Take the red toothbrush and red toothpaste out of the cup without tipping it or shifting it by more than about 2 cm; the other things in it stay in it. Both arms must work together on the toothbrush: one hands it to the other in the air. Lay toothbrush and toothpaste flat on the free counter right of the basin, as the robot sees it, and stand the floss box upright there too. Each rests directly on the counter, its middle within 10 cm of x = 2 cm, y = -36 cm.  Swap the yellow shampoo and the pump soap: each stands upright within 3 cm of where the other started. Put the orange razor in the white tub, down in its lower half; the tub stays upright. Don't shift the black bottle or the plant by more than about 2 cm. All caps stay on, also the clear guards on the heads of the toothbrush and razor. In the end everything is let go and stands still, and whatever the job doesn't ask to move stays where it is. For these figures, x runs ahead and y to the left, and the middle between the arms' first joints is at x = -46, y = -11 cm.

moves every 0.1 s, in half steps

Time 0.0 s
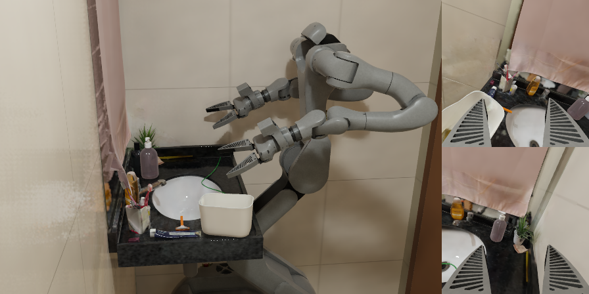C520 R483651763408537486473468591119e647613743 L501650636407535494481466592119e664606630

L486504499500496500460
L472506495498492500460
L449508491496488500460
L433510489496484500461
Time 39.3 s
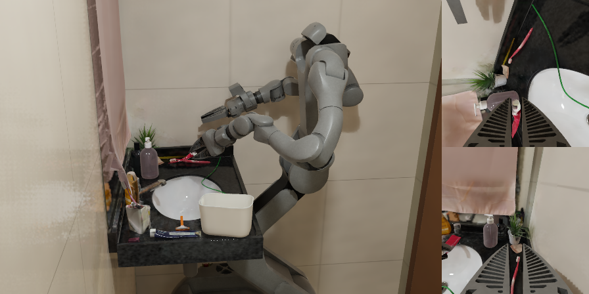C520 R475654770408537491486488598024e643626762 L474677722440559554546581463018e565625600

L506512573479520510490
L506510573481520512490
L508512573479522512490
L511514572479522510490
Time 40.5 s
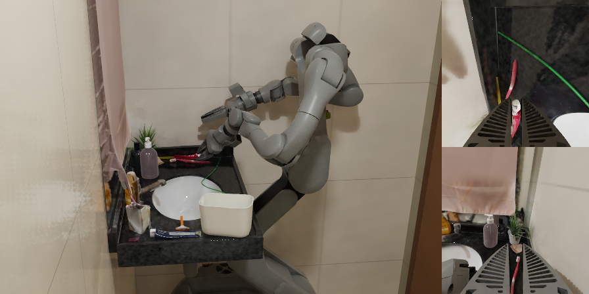C520 R475654770408537491486488598024e643626762 L478696759449569551516566426018e543634631

L494544534496504504490
L496536520
L499530510
L500516502498502500514
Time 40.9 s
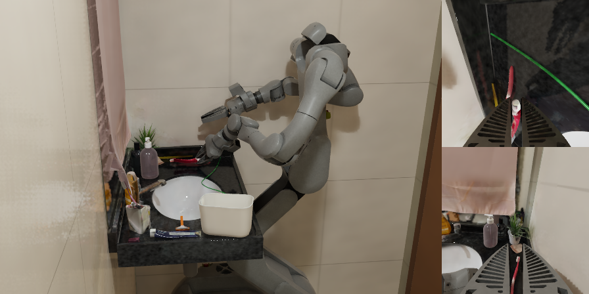C520 R475654770408537491486488598024e643626762 L477702763448569550514565425018e543635636

L502508500498502500510
L502502500500500500510
hold
hold
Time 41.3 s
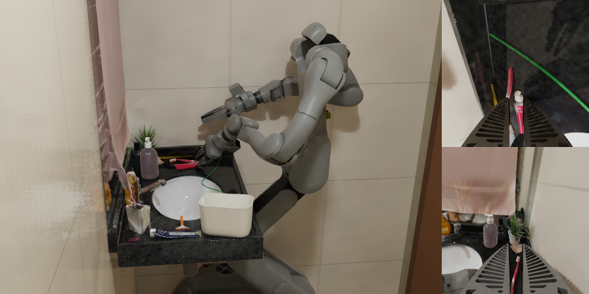C520 R475654770408537491486488598024e643626762 L477703763448569550514565425026e543635636

hold
L507490495
L511476489
L516458480
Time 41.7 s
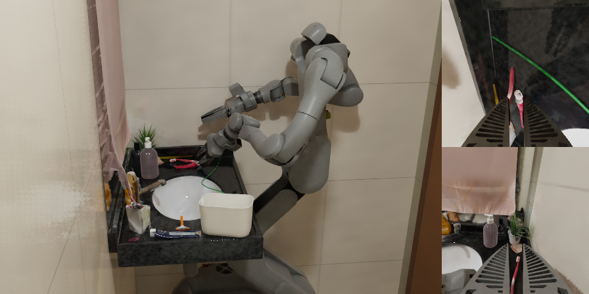C520 R475654770408537491486488598024e643626762 L479699762449569551514565425026e543635634

L521446474
L518452478
L514464483
L505482490
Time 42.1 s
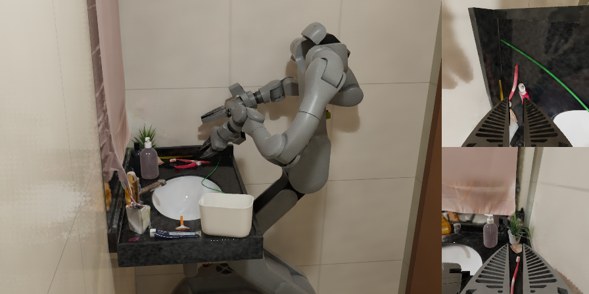C520 R475654770408537491486488598024e643626762 L482691758448569550514565425026e544634630

L500494496
hold
hold
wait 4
L497498486506494499521
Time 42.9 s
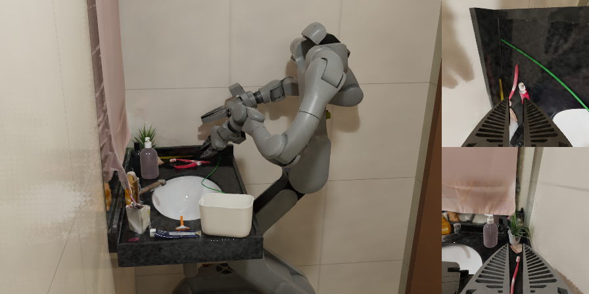C520 R475654770408537491486488598024e643626762 L482691757448569550515566426031e545634629

L493496473512488499521
L494500457520478498511
L492502445524472497500
L495506437526470497500
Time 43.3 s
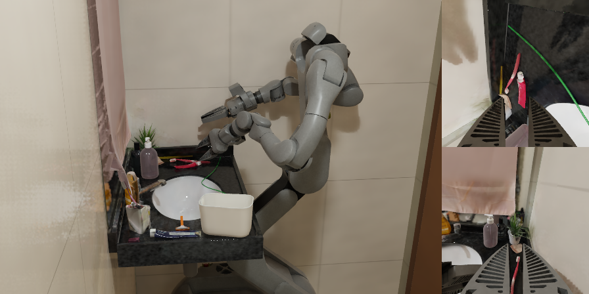C520 R475654770408537491486488598024e643626762 L479689749441562552526576440046e554637622

L495504437528470497500
L497506437529470495500
L497508437527472495500
L497506437527472495500
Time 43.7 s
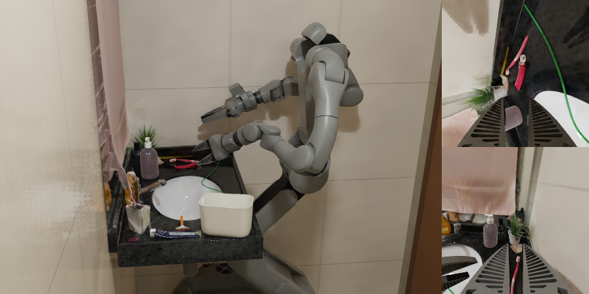C520 R475654770408537491486488598024e643626762 L475687737431552550538585463046e567640617

L497506437529470495500
L498506439528470497500e571516493
L498508441526470497500
L500508444527472495500
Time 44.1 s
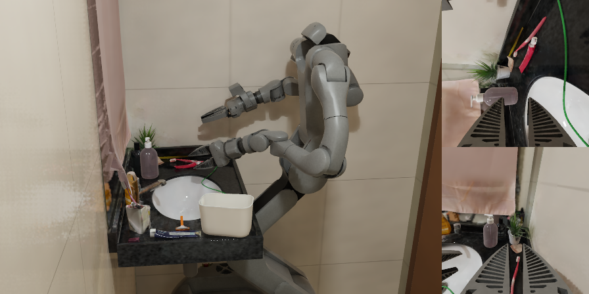C520 R475654770408537491486488598024e643626762 L472686725421544544544589490046e579643615

L498504443529472495500
L498502441529470495500
L498504441529470495500
L496502445528472497500
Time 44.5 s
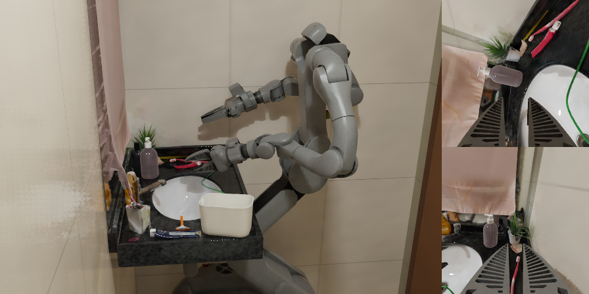C520 R475654770408537491486488598024e643626762 L469684712414537535545588518046e589644615

L496502445528472497500
L498502445528470497500
L498502445529470495500
L496504445529472495500
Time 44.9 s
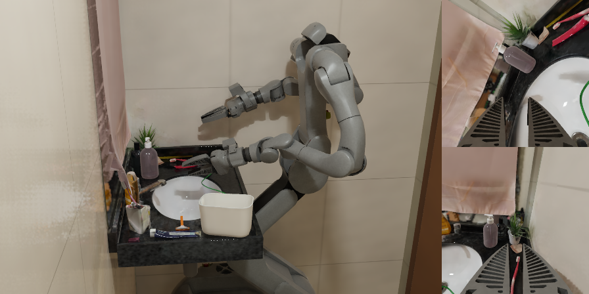C520 R475654770408537491486488598024e643626762 L466683700408533523540581544046e599646619

L494500445528472497500
L495500449528472497500
L496500447530470497500
L496500447530470497500
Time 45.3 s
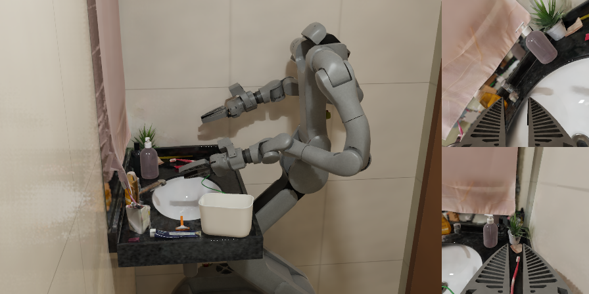C520 R475654770408537491486488598024e643626762 L463682687405531509529569567046e606648626

L496500447528472497500
L494500447528472497500
L492496447530470497500
L490494447530470499500
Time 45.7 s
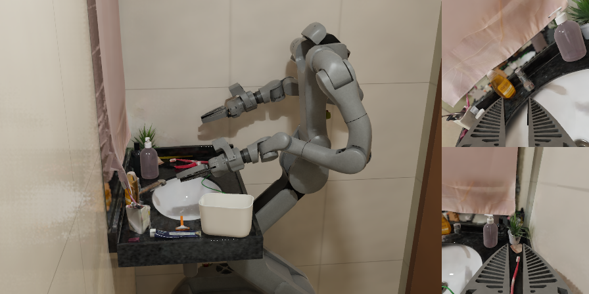C520 R475654770408537491486488598024e643626762 L460681675406533496515553583046e612650635

L490496445530470499500
L492498445528470497500
L492496445528470497500
L488500442530470497500
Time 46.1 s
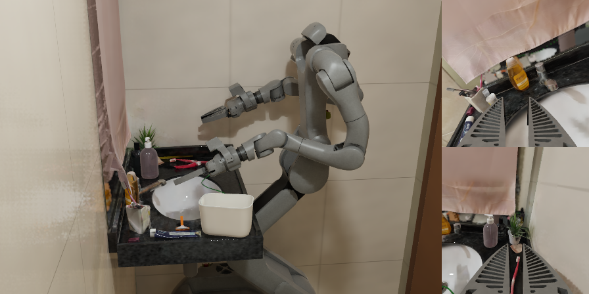C520 R475654770408537491486488598024e643626762 L458680662408536484497535594046e613652645

L484502444530470497500
L478508445528470499500
Re498502502 L485506468518482500500e477506528
L483510472518482500500
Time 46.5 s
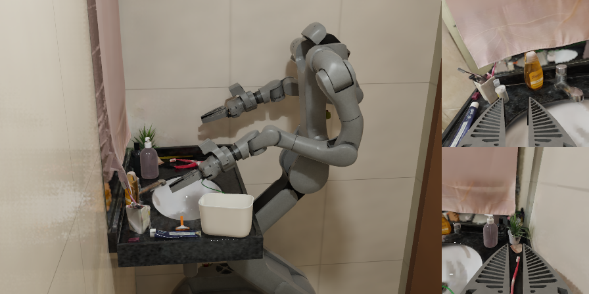C520 R475654770408537491486488598024e643626762 L454681652412541475481519596046e610653654

Re498502500 L488506477510486499500e475504507
Re498502500 L493502493504494498500e483504490
L484514482510490499500
Re498502500 L486512482508490499500e478504502
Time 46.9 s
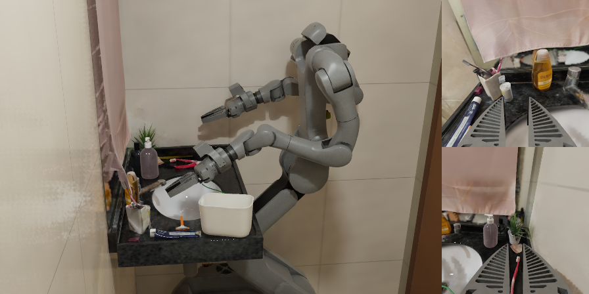C520 R475654770408537491485488598024e643626762 L452683648415543471474512596046e605654655

L482512480512488499500
L480514478512488499500
Re498502500 L488510485508490499500e480502500
L487510491508492501500
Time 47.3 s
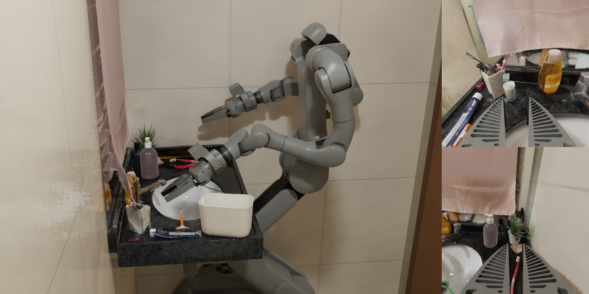C520 R475654770408537491486488598024e643626762 L449686644417546468467505594046e601655656

L486514484506492499500
Re498502500 L489508489504494500500e483502494
L490506495504494500500
L489508489504494500500
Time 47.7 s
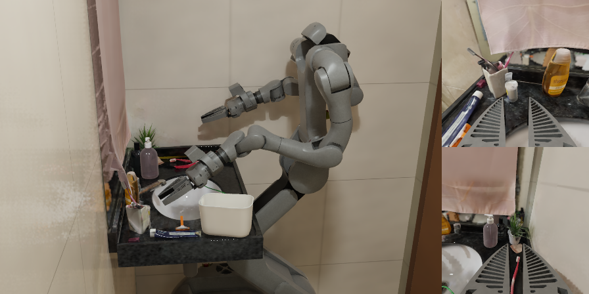C520 R475654770408537491486488598024e643626762 L447688641419547466463502593046e598655655

L489510489506494499500
L491508493506494499500
L492508495504496500500e485500488
L496506498e490500479
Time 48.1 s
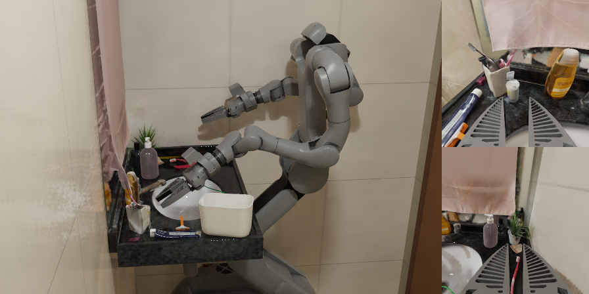C520 R475654770408537491486488598024e643626762 L445689640420549466460499592046e595655656

L495502491500498500500
L494504495502496498500
L495508493504494498500
L496506498
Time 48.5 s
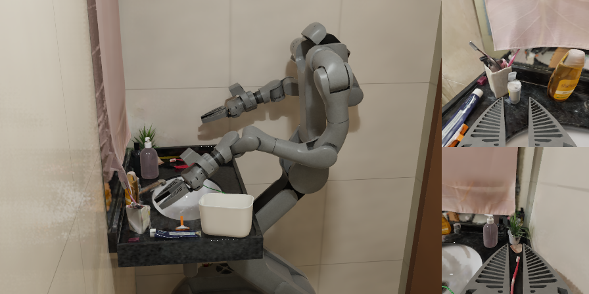C520 R475654770408537491486488598024e643626762 L444690638421550465458497591046e593655655

Le496500485
Le498500484
hold
hold
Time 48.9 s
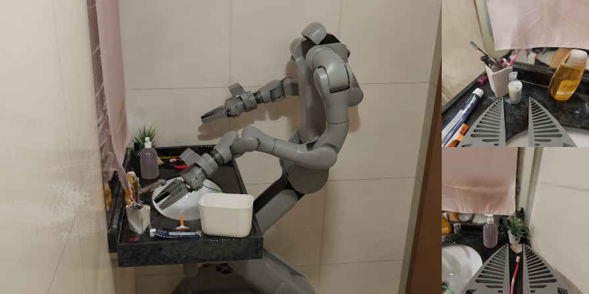C520 R475654770408537491486488598024e643626762 L444690638421550464457497590046e593655653

hold
hold
hold
hold
L490508495
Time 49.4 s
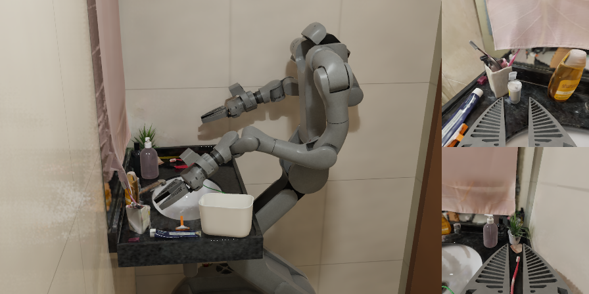C520 R475654770408537491486488598024e643626762 L444690638421550464457497590046e592655653

L481514490
L472518483
L464520480
L460522480
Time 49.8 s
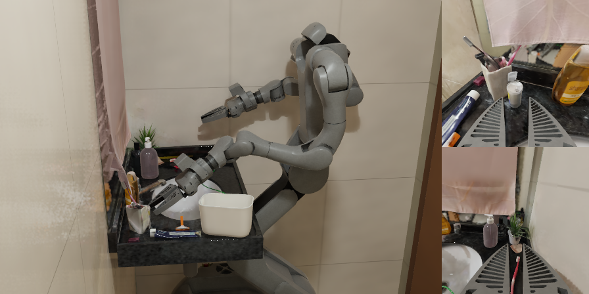C520 R475654770408537491486488598024e643626762 L438694635421550464457497590046e588655651

L460520480e467496472
L468516482e471496473
L474512479
L485506490500500502460
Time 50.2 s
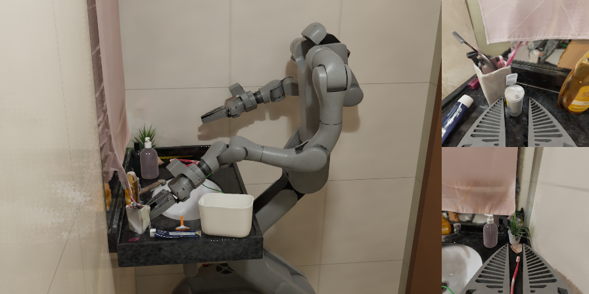C520 R475654770408537491486488598024e643626762 L433698632421550464457497590038e583654648

L492502495500500500460
L498500498500500500470
L500502498500500500470
L502502498500500500470
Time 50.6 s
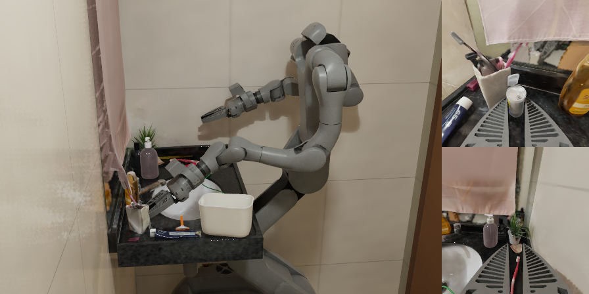C520 R475654770408537491486488598024e643626762 L432698632421550464457497590030e582654648

L508488503
L513472507
L523454514
L528444519
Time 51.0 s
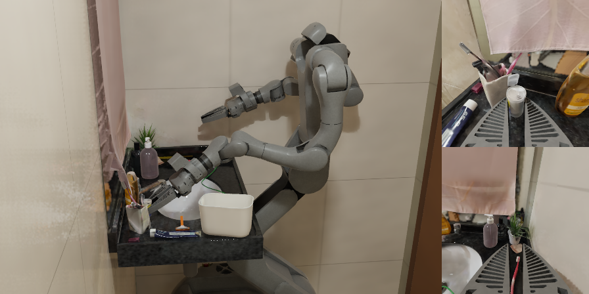C520 R475654770408537491486488598024e643626762 L435691633421549464457498590030e584654649

L532440519
L534440518
L529452513
L523464510
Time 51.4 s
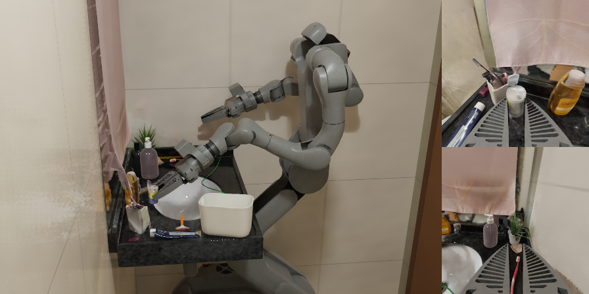C520 R475654770408537491486488598024e643626762 L440680636421549464457497590030e587655651

L513482507
L505496507
L502502504
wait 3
L504500517500506500490
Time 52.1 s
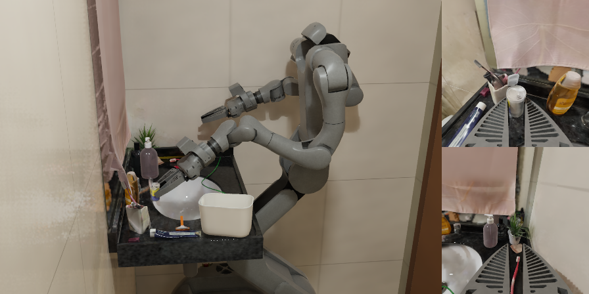C520 R475654770408537491486488598024e643626762 L442678637421549465458497591030e588655651

L507500529500512500490
L511498549500520500490
L513498564500526500490
L514498560500524498490
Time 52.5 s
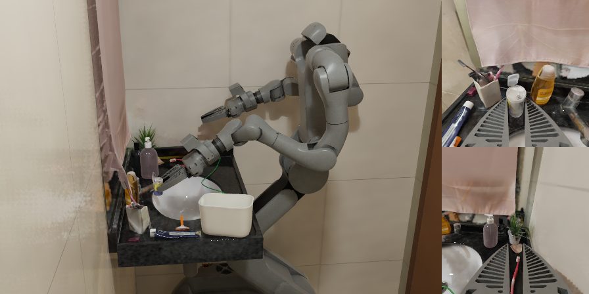C520 R475654770408537491486488598024e643626762 L443678648416550477471496596030e591655648

L516500558498524498490
L515498568498528500490
L516498560498526500490
L516498560498524500490
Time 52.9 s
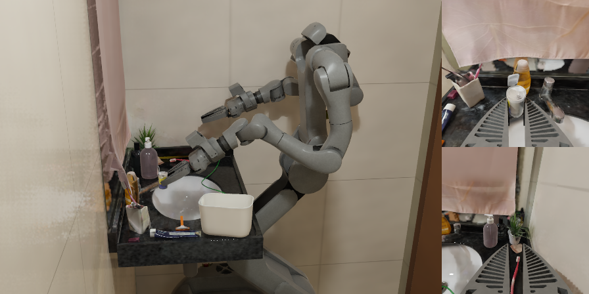C520 R475654770408537491486488598024e643626762 L446677661414550492489497599030e594654642

L517498568500528500490
L516500562500526500490
L516500558498524500490
L517502566498528500490
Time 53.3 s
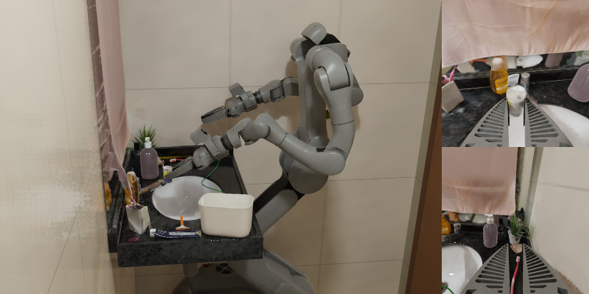C520 R475654770408537491486488598024e643626762 L449677675414550508507497600030e595653635

L516500560500526500490e495488455
L514500558500526502490
L513496564498528502490
L514498558498524502490
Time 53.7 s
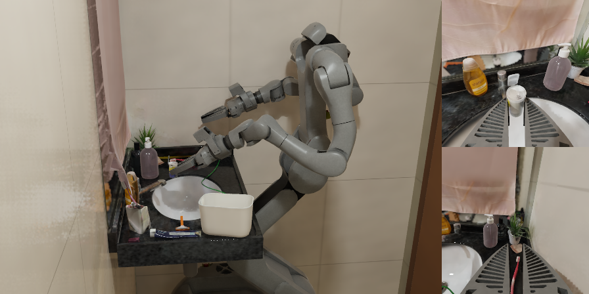C520 R475654770408537491486488598024e643626762 L453678689417550524526497597030e594650627

L514498560498526502490
L515500566500528502490
L512500558500526502490
L514504556500526500490
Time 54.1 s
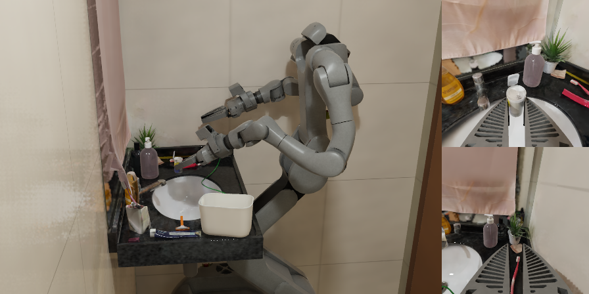C520 R475654770408537491486488598024e643626762 L457679702423550539544496590030e590648621

L516506562498528500490
L512504556498524502490
L510502555500524502490
L514506562500528502490
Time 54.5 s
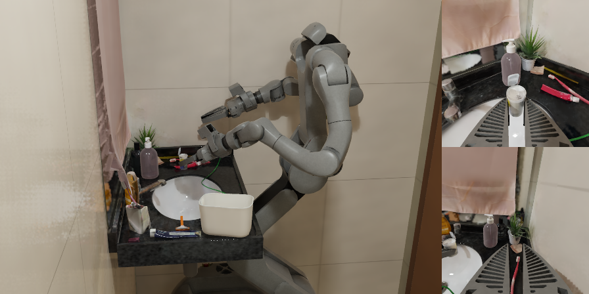C520 R475654770408537491486488598024e643626762 L462681716432550553560496580030e584645617

L512506554500526502490
L511504551498524502490
L512506560498526502490
L508502553500524504490
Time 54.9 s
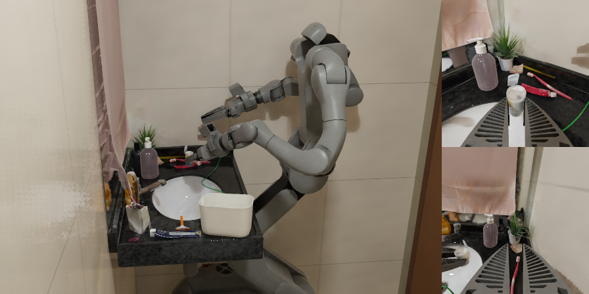C520 R475654770408537491486488598024e643626762 L467683729443550566574496567030e575642615

L507502549500524504490
L510508557498528502490
L507506551498524502490
L498508542500518504490
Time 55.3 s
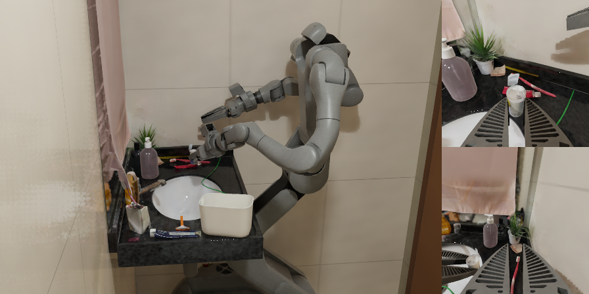C520 R475654770408537491486488598024e643626762 L471685741456550574585496553030e567640615

L502518542500518504490
L499526532500512502490
L494526521500506502490
L496530518
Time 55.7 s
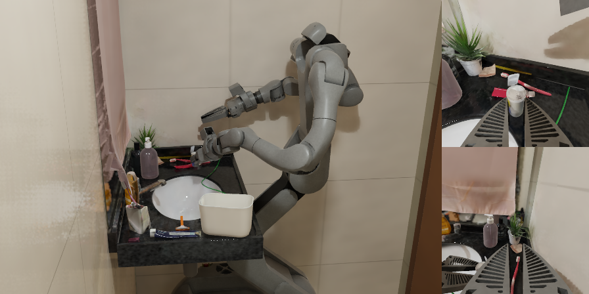C520 R475654770408537491486488598024e643626762 L472691747461550577588496546030e562639618

L496532516500504502490
L497530512
L493526507
L496512504500500502522
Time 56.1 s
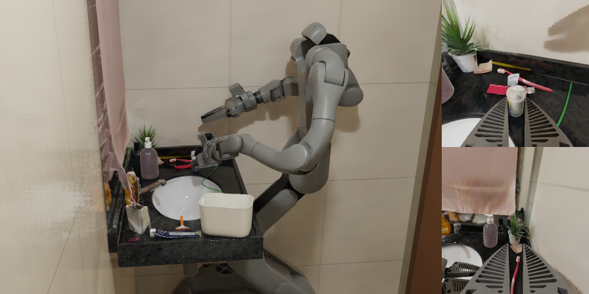C520 R475654770408537491486488598024e643626762 L472697750462550578589496545030e562640620

L496502500500500502522
L496498500500500502521
hold
hold
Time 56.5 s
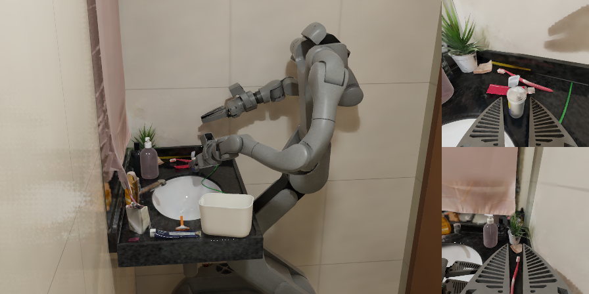C520 R475654770408537491486488598024e643626762 L472697750462550578589497545050e562640620

hold
hold
L500486496
L503472494
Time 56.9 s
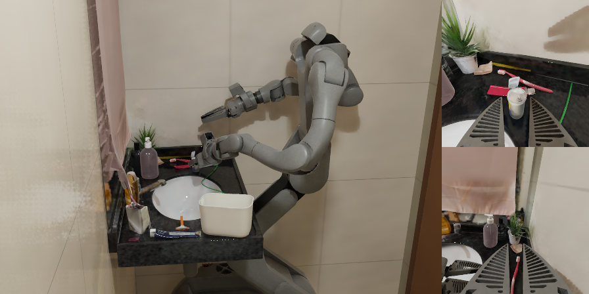C520 R475654770408537491486488598024e643626762 L472695750462550578589497545050e562640620

L505452488
L508442485
L508438483
L510438485
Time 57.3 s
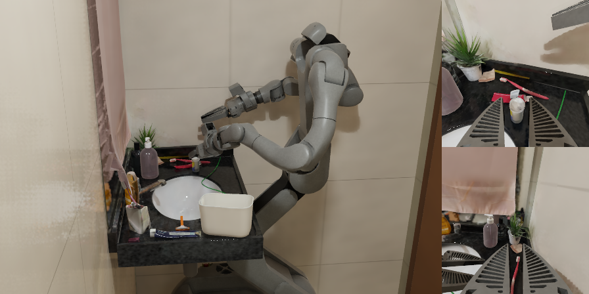C520 R475654770408537491486488598024e643626762 L473684747462549578589497545050e562638617

L507448489
L505460490
L501480492
L500492496
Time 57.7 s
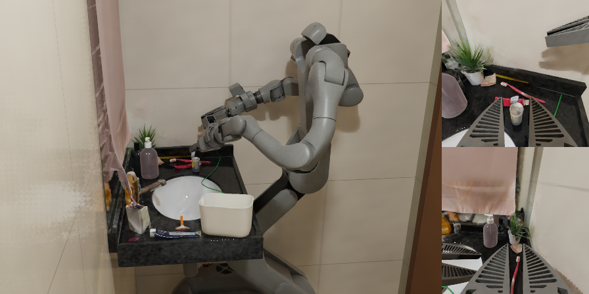C520 R475654770408537491486488598024e643626762 L474678746462550578589497545050e562637615

hold
hold
hold
hold
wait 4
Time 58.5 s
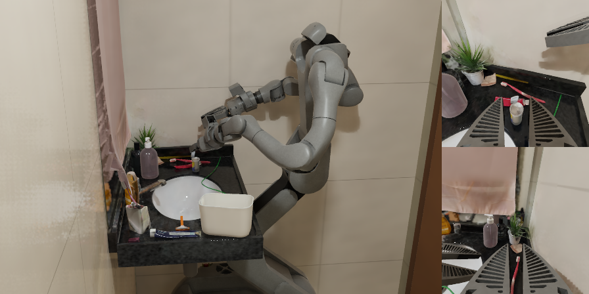C520 R475654770408537491486488598024e643626762 L474677746462550578589497545050e562637615

L496500483496498498477
L491500467492498495477
L487502448487498493490
L487502436483498490500
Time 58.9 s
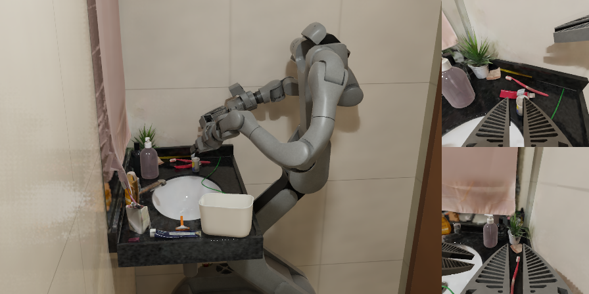C520 R475654770408537491486488598024e643626762 L473678738463556574588496547025e560634613

L483500430481496490500
L483500430481496490500
L483498430481496490500
L483498430483496490500
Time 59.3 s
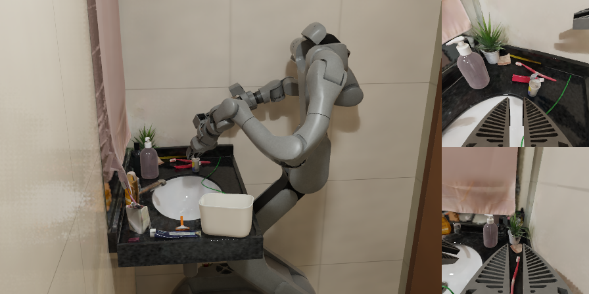C520 R475654770408537491486488598024e643626762 L469679724466568565586496550025e553628610

L483498430483498490500e462448476
L482502428481498490500e461440474
L476500419481498492500
L480498421483498492500
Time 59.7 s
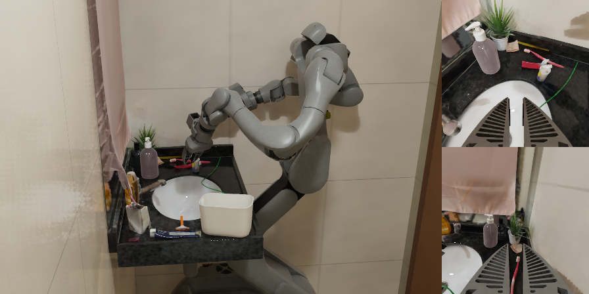C520 R475654770408537491486488598024e643626762 L467679710470578556586496551025e547617605

L484502424483500492500
L486502424483502492500
L486500422483504492500e477416469
L484498420485504494500e479412470
